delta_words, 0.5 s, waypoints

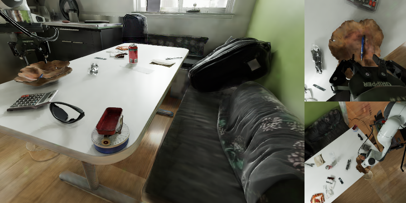R -549 225 705, 0 100 0, -91 0 -41, 72. Camera 317, 2 51 86, 100 -3 0

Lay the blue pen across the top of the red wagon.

R left 2 down 64 near 7 tipaway 0 close 40
